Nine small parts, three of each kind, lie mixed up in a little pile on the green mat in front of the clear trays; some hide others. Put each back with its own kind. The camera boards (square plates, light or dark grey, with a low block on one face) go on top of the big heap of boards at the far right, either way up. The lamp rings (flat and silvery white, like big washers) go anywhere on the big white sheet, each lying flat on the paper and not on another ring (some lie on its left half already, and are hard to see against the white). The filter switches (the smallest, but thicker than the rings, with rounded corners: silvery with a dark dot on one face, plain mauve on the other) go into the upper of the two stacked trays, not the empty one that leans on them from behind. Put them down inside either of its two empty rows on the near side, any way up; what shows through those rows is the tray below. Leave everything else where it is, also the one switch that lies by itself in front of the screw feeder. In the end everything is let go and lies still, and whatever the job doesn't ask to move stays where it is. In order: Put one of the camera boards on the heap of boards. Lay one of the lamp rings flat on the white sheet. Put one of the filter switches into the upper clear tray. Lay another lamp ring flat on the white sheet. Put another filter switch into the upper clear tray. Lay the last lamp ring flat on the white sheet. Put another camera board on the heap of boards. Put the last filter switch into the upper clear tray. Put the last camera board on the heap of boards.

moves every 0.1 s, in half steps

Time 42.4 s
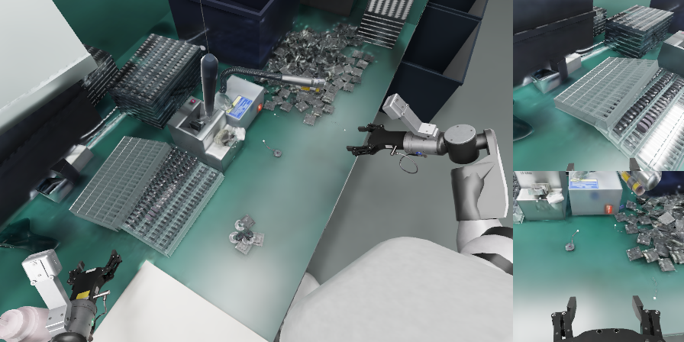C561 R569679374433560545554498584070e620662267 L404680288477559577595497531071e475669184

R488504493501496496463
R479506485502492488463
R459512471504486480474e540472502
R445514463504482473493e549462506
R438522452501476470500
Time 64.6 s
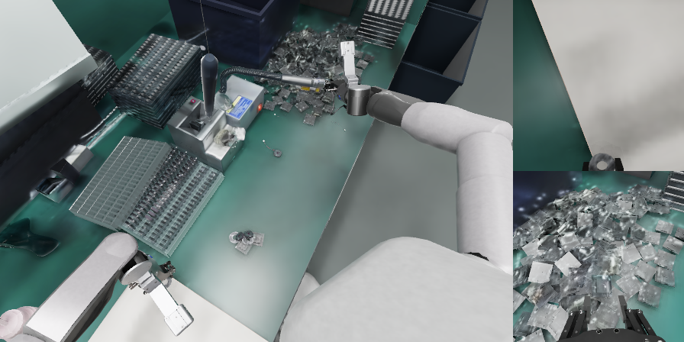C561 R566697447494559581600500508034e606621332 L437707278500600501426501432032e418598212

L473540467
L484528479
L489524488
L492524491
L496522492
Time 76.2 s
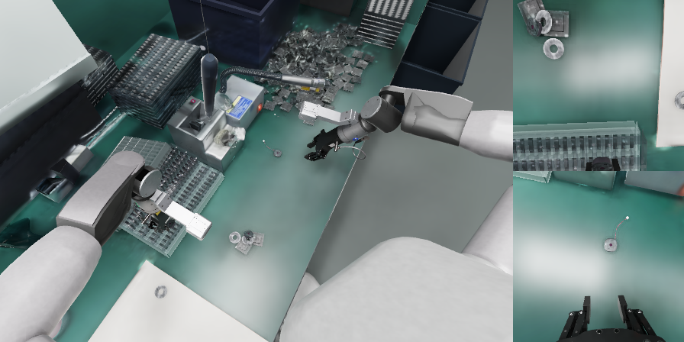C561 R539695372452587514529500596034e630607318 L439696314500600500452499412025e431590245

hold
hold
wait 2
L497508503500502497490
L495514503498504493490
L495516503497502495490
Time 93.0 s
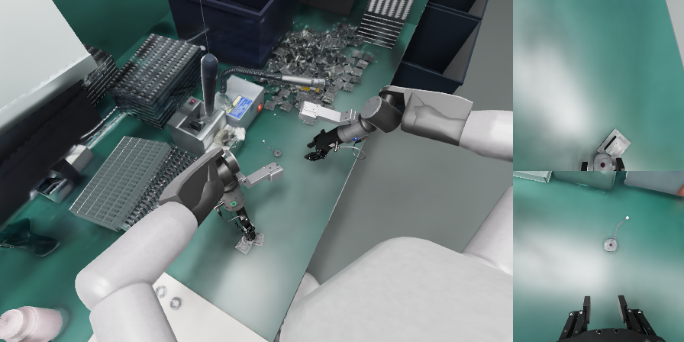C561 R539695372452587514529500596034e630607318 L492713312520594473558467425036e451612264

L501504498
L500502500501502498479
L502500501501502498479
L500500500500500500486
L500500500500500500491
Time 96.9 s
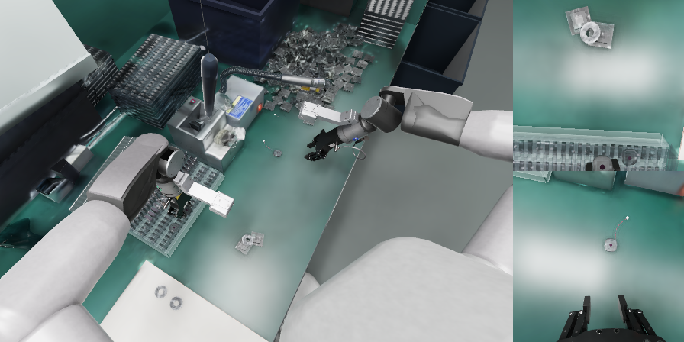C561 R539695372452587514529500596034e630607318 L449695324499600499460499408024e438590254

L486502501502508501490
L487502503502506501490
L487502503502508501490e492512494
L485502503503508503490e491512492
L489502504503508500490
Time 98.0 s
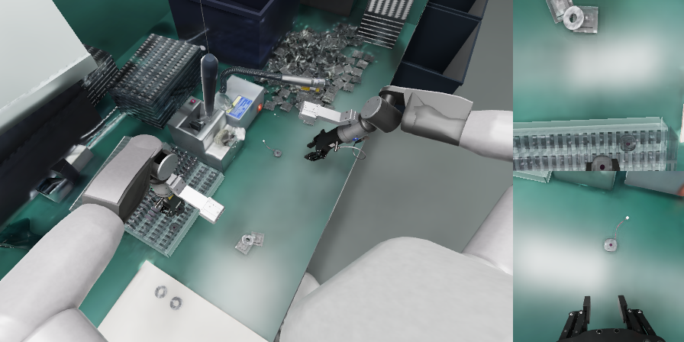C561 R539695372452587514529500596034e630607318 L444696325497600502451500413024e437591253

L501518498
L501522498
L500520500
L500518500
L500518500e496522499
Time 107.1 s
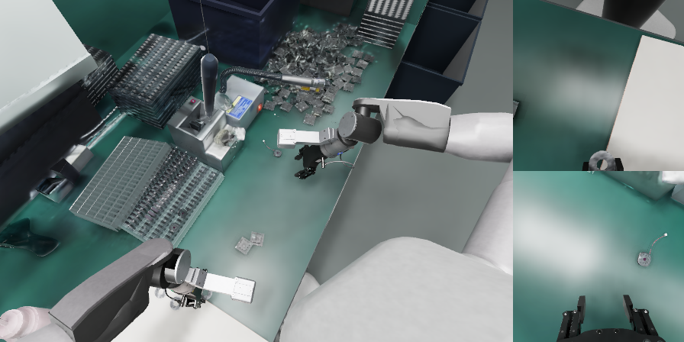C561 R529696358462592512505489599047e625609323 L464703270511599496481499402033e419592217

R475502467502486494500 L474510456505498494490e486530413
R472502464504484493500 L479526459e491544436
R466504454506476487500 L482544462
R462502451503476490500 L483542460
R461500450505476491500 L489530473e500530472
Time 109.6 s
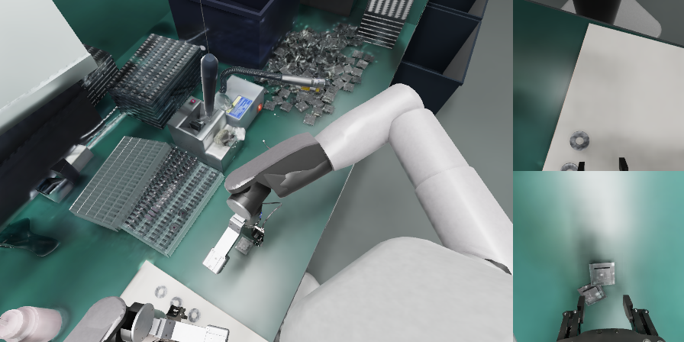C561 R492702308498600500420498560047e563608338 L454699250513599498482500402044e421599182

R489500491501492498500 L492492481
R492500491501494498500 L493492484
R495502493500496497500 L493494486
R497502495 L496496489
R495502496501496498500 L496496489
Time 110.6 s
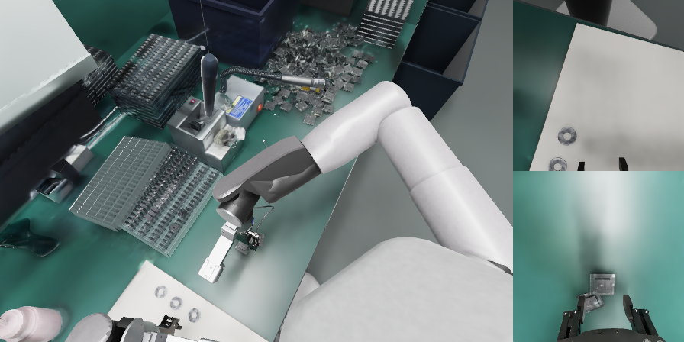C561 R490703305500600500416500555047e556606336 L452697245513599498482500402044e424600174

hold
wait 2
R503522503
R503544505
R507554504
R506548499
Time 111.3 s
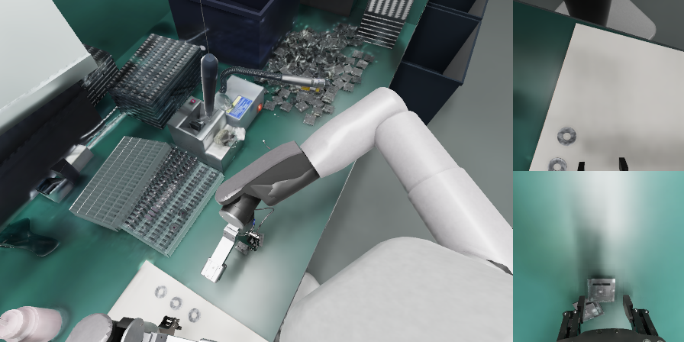C561 R490710306500600501416500555047e556609336 L452697245513599498482500402044e424600174

R503536497
R503526497
R500518497
R501516498
R500510500
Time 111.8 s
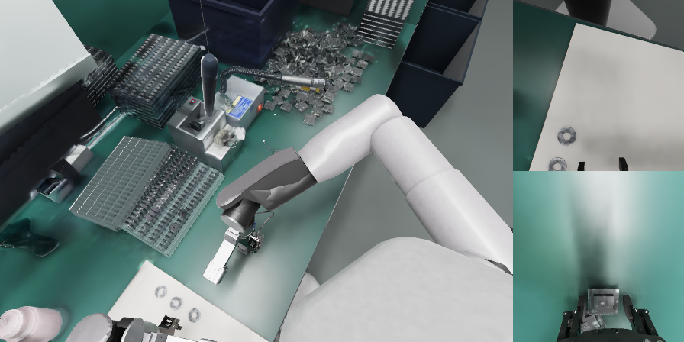C561 R490715306500600500416500555047e555612335 L452697245512599498482500402044e424600174

R501504498
R498502499500500500481
R498502499500500500480
R498500499500500500487
R501500498500500500491
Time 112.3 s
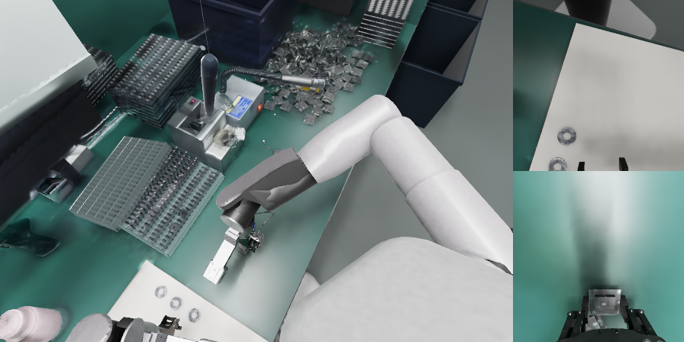C561 R490715306500600500416500555037e555613335 L452697245512599498482500402044e424600174

R501500498500500500491
R500500500499500502491
R500488500
R500476500
R498460499
R499452502
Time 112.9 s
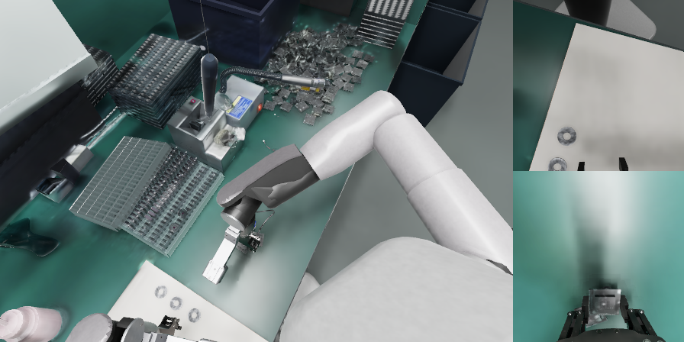C561 R491710305500600500416500555037e556610336 L452697245512599498482500402044e424600174

R497446503
R497444503
R497464503
R497484503
hold
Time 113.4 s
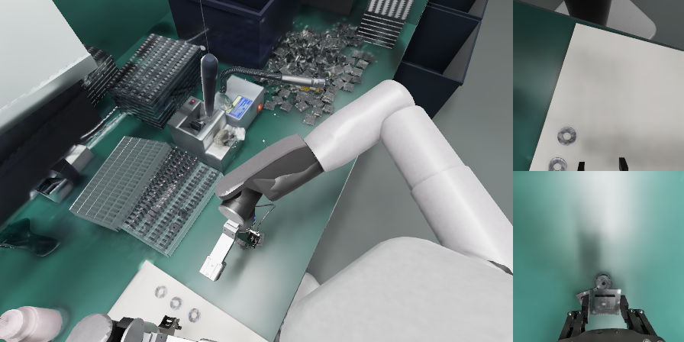C561 R490702305500600500416500555037e558605337 L452697245512599498482500402044e424600174

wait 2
R514498514503506500490
R527498527504512501490
R538498542506520505490
R548498549506526505490
R549498545505524504490
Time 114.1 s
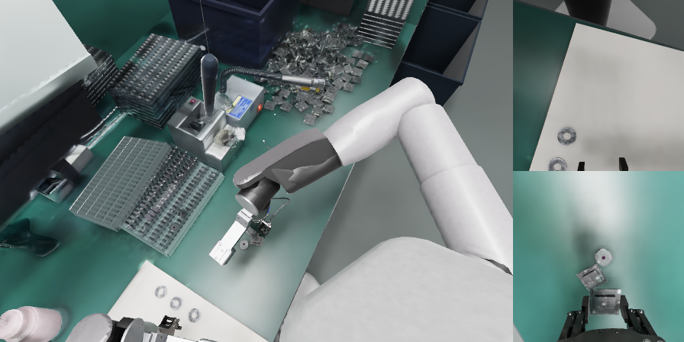C561 R498702314498600505426495567037e569606339 L452697245512599498482500402044e424600174

R546498545505524504490
R549498548506524505490
R550500549506524505490
R552500547505526507490
R552498550505528507490
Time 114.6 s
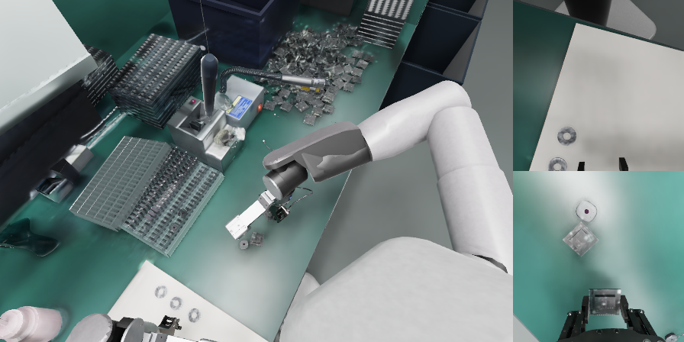C561 R510701327494599512442487581037e586608339 L452697245512599498482500402044e424600174

R553500549505526507490e570500490
R552500550505524507490e570498487
R555498553506526508490
R551498552506526508490
R553500546504526508490
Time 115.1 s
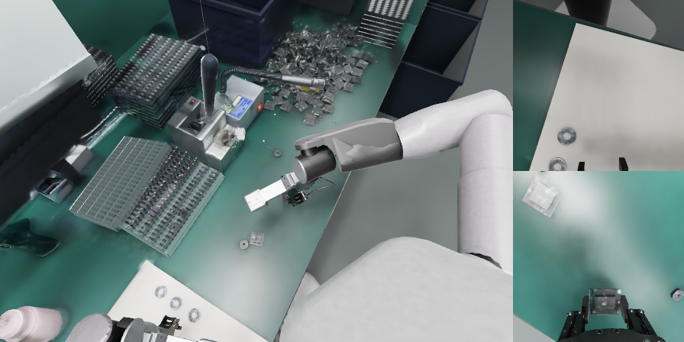C561 R523700340491598518463480590037e603609335 L452697245512599498482500402044e424600174

R552498550504526508490
R552498550504526508490
R552498550505526509490
R553500551505526509490
R555500550504524508490e548488472
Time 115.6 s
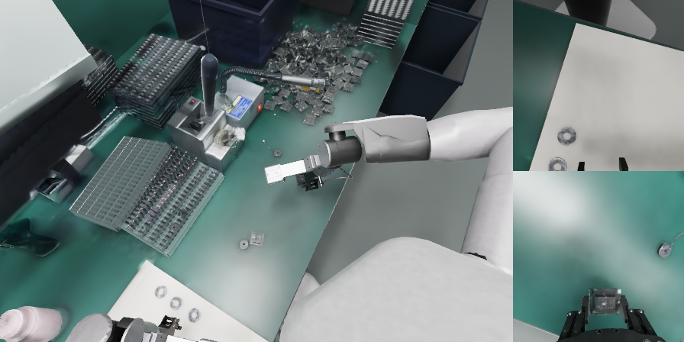C561 R535700352488596524485474595037e618609328 L452697245512599498482500402044e424600174

R553500551504524508490
R555498556505526509490
R554496554505526509490
R557498554504526511490
R555498556505526512490
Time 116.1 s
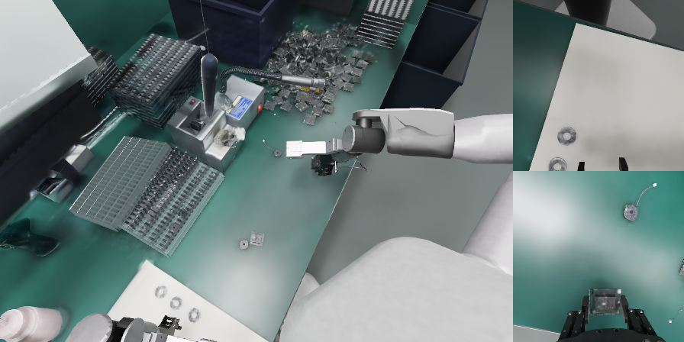C561 R547699365484594531509470595037e628606321 L452697245512599498482500402044e424600174

R557500554505526509490
R555500553504524511490
R555498556503524513490
R555498553504524511490
R551498555505526512490
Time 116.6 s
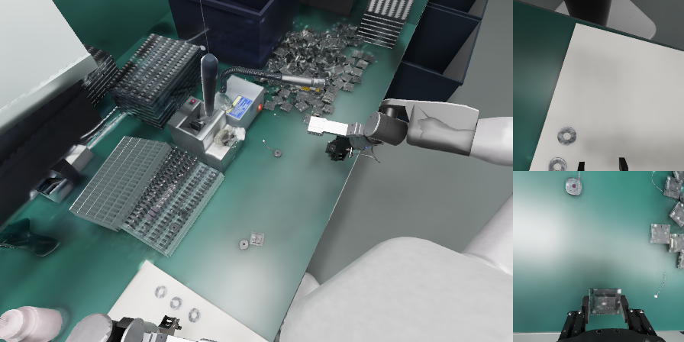C561 R559698378481591537532470590037e634604315 L452697245512599498482500402044e424600174

R551498557504530514490
R543500545502524510490
R537500546503524513490
R537500553503530518490
R544500560505534519490
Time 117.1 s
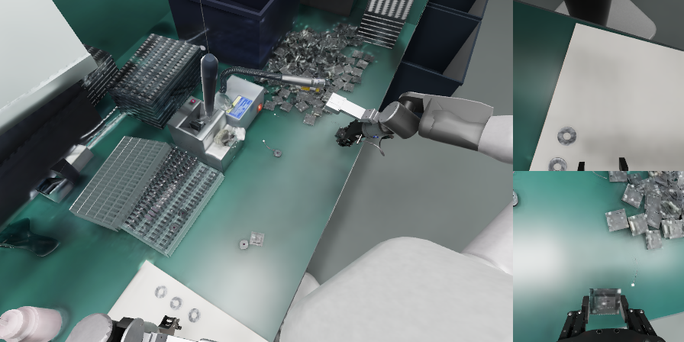C561 R568698391478587544557475578037e635603313 L452697245512599498482500402044e424600174

R540502559504532521490
R533504563503524515490
R530504571502516510490
R520504570501512508490
R514502550501510506490
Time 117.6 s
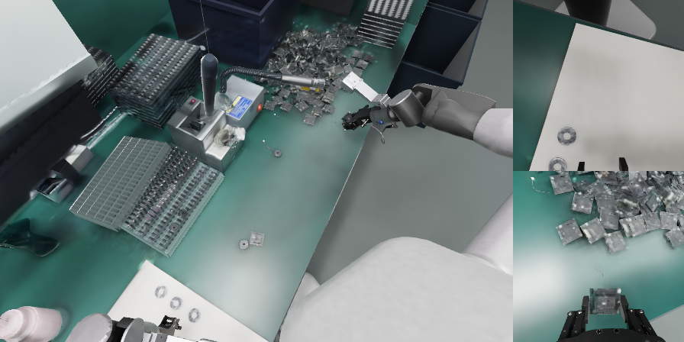C561 R576698406476583550573481566037e633605316 L452697245512599498482500402044e424600174

R498502553501510508490 L508502512500498500492
R488502565501512511490 L517502527500496500492
R486502577501516511490 L521502535499496502495
R489502551502510507490e474528520 L512502523
R481504549502510507490e471532520 L519502534500498503500
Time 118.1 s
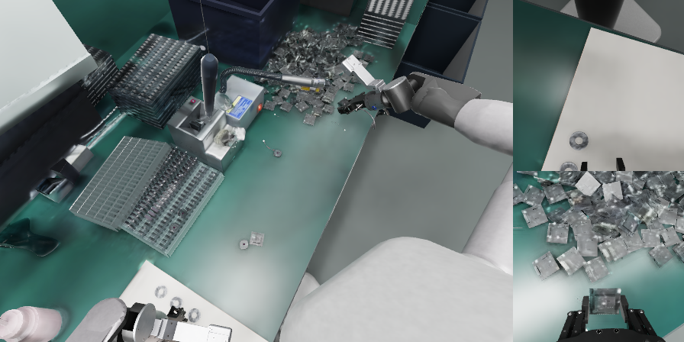C561 R573698421475581553580487558037e625610322 L456697251512599497485499401037e421599183

R477514553498514512490 L531504551500494503500
R467514563500514513490 L537504562502494504500
R475506547502510510490 L525504542
R477506541501510508490 L527504543500496503500
R478506549501512511490 L533504555499494504500
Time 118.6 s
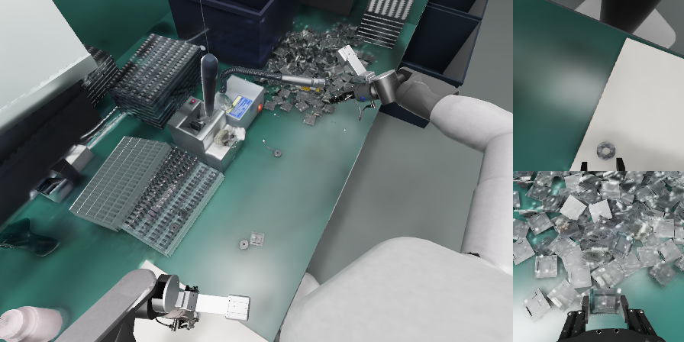C561 R568701434473578556587495549037e615616328 L463698263509600498492499400037e418599200

R470506556501514514490 L539504566499494504500
R478502536501510508490 L526502544
R485504524 L526502544500496503500
R489508522500502503490 L531504554502494504500
R487512525 L542504565502494504500
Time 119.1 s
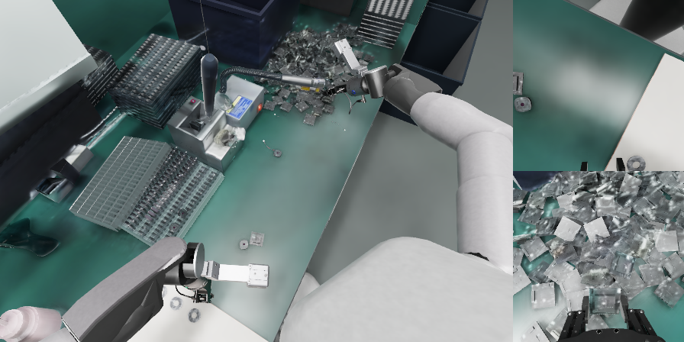C561 R564702442472577558590500543037e605620332 L471699276506600499497499400037e419601218

R492508516 L528504541
R492510516 L529504544500496503500
R492516519 L531506554501490506500e523506570
R488520521 L541504567502490504500
R490512515 L526502544500494503500
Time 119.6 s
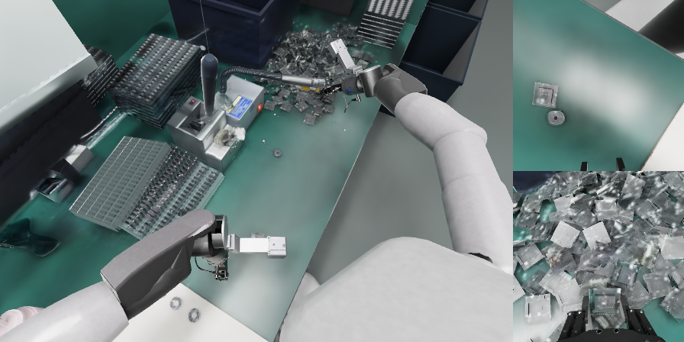C561 R562706446472577558590500543037e595624334 L478700288503600499504499400037e424603234

R496504507500502500514 L526506544500496503500
R500500503500500500513 L532510552500494503500
R500500500500500500509 L543510564500496503500
L528506541
L528508541502496501500
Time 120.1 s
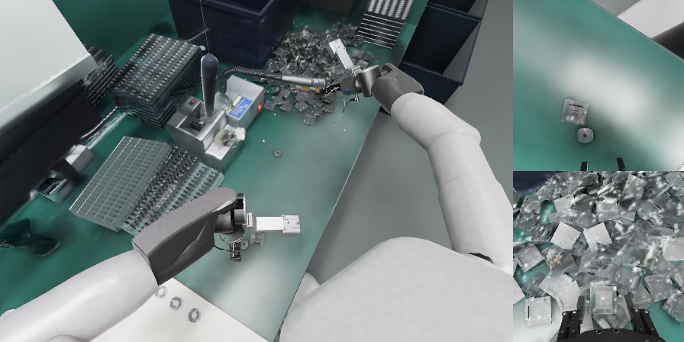C561 R561706446472577558590500543048e593624335 L486702300501600500508499400037e431606246

L531512551500492503500
L527508540
R506478492 L511502514
R510462485
R510458485
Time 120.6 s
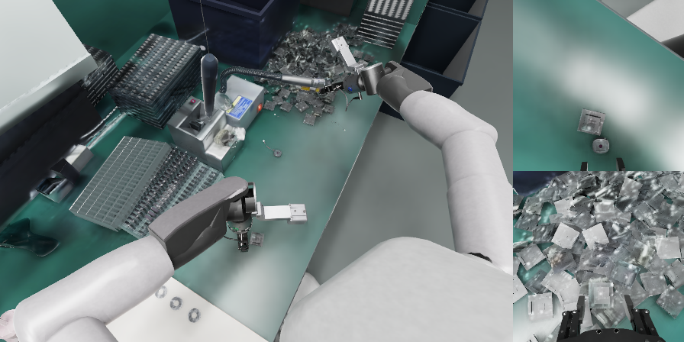C561 R563702445473577558590500543048e600621334 L489703306500600500510500401037e435608251

R503476490
R500480490e526498490
R500480490e526498490
R503480490
R503486490 Le503488505
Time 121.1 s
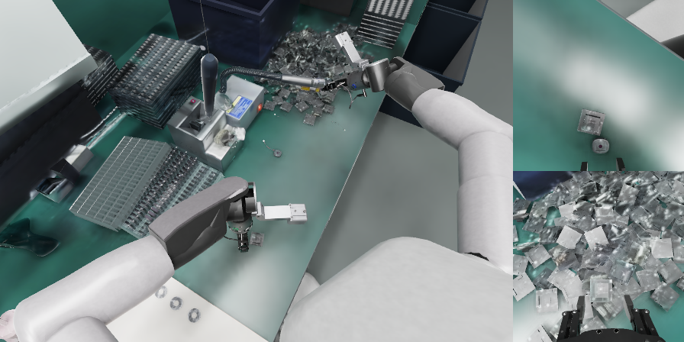C561 R563697442472577558590500543048e607619332 L489703306501600499511499401037e435608252

R504490493 Le503488505
R499490494 L496500502
R501490496 L499502502
R501490496
R501490496
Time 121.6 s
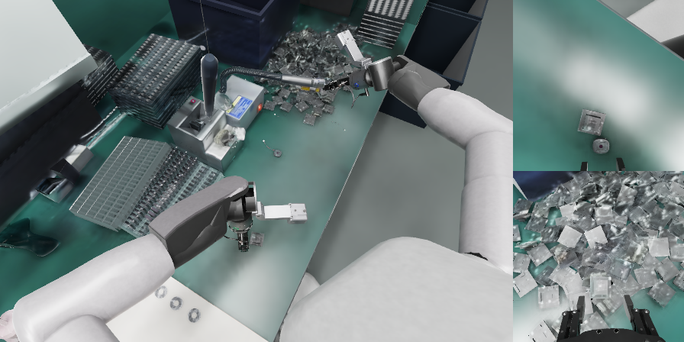C561 R564694441472577558590500543048e609618331 L489703306500600500510500401037e436607252

R500492497
R498494499
hold
hold
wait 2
R507502472500492497500 L498522499502506501500
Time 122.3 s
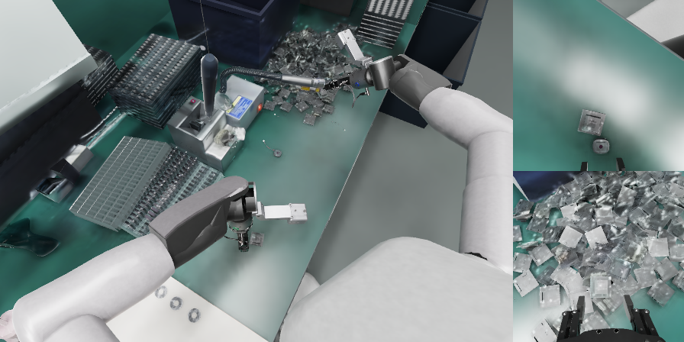C561 R564693440472577558590500544048e611617330 L489704306500600500510500400037e436607252

R516506446497486495500 L495544496502510501500
R529512430494482492500 L496548492498508499500
R524512427494480492500 L499538494
R524512427494480492500 L500530497500502500500
R515510453497488495500 L500520497
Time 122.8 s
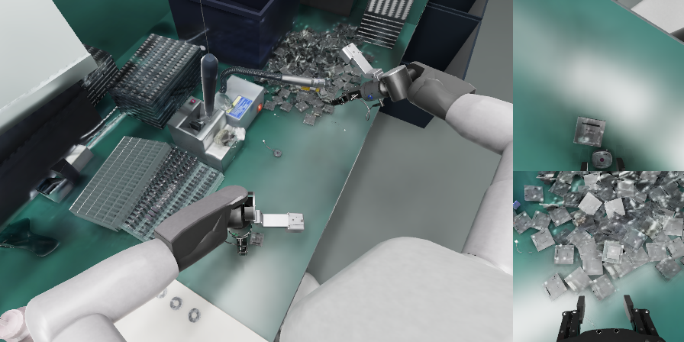C561 R569695425468580550582497557048e623612324 L489712306500600501505501400037e437611252

R511508452497488495500 L500512497
R503508436495482496500 L500510500
R506510423494480495500 L501514498
R506508451497488495500 L501510498
R494506451495486496500 L501508498
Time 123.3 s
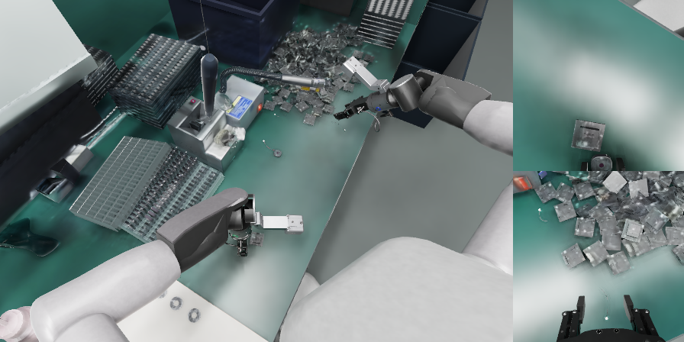C561 R569695411465583543574496567048e630608319 L489715305500600501504500400037e437613253

R484506438495480496500 L500508500
R481506428495476496500 L500510500
R475504430495476496500 L501506498
R465502432495476496500
R458502435494476498500
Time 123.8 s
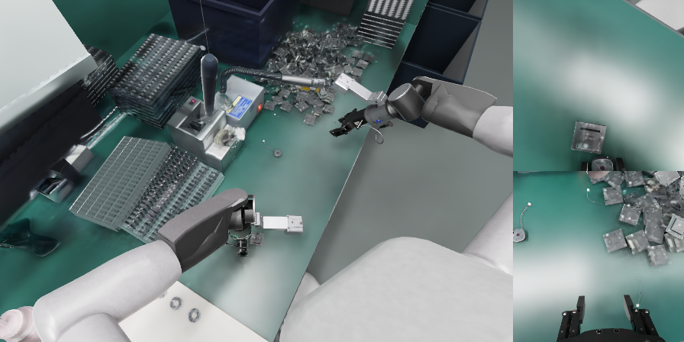C561 R562696395460586533559497581048e633605315 L489716306500600501504500400037e437613253

R453500441496476499500 L500502497499500502480
R449498445497478497500 L500502497499500502480
R445498444496478499500 L500500500500500500486
R461498466499486502500 L500500500500500500491
R461498468499486502500 L500500500500500500491
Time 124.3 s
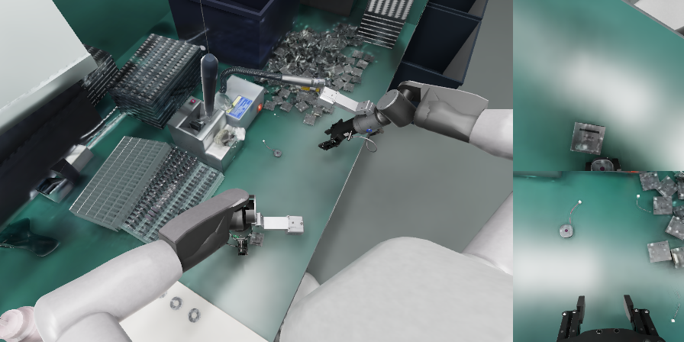C561 R552696384456587524546498589048e633605316 L489716305500600500504500400026e438613253

R453498459498482499500 L500500500500500500491
R439496448497478500500
R441494449497478503500 L500488500
R449496455499482502500 L500478500
R467498471499488502500e495516503 L497478503
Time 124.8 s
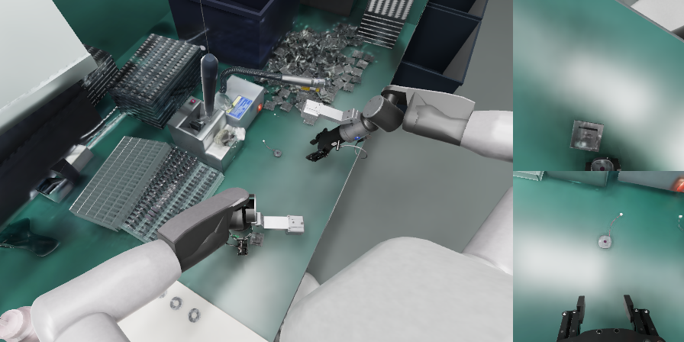C561 R539694373452587516530499595048e631607318 L489714305500600500504500400026e437612253

R485500487e498514499 L499472504
R501508493 L499466502
R504510493 L500466503
R500504497 L500472503
L500476503
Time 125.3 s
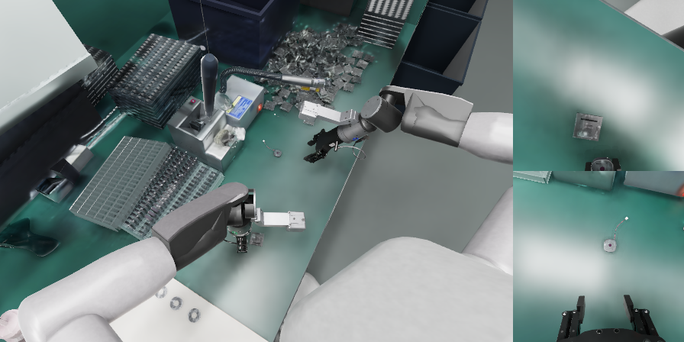C561 R538694372452586515529500596048e631608317 L489708305500600500504500400026e436608252

L500480503
L500484503
L502486501
L500486500
L500486500
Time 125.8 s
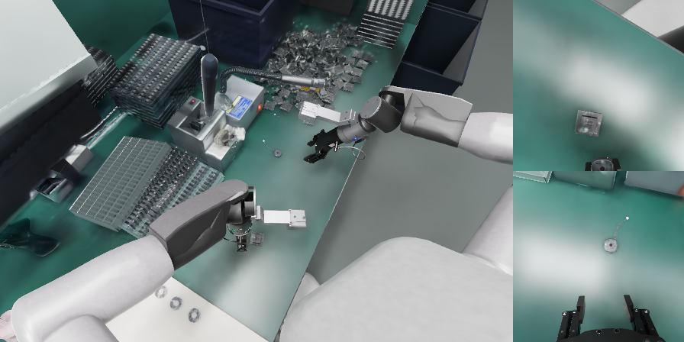C561 R538695372452587514529500596048e631609318 L489705305500600500504500400026e436607252

L500486503
L500488503
L500492503
hold
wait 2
L479488516500508497490
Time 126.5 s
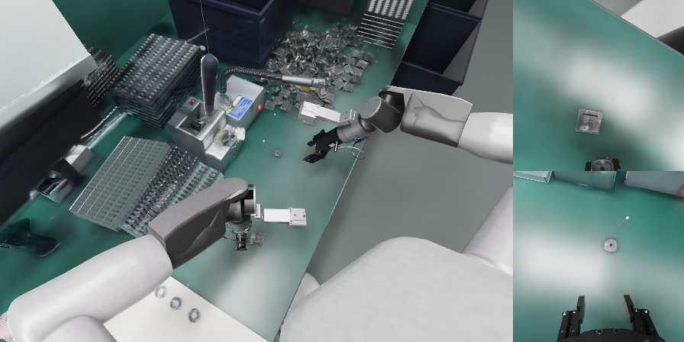C561 R538695372452587514529500596048e631609318 L488703306501600500502500400026e435605252

L457480534498518496490
L435478548498520499490
L434480546498522499490
L436480546500522497490
L458488530500512500490
